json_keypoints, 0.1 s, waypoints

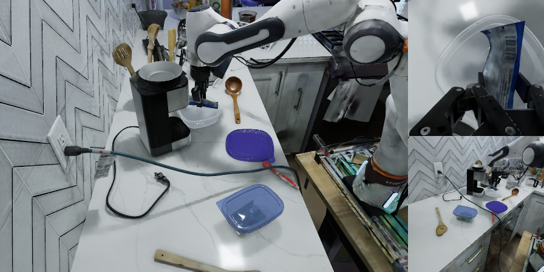R 555 -392 85, -3 -1 -100, 49 87 -2, 45. Camera 730 491 688, -15 -74 -66, -98 21 0
{"arm": {"points": [557.8, -390.2, 205.3, 538.8, -420.1, 86.1, 570.7, -363.4, 84.5]}}

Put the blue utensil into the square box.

{"arm": {"points": [565.5, -395.1, 155.3, 558.3, -404.7, 35.2, 570.6, -382.9, 35.4]}}
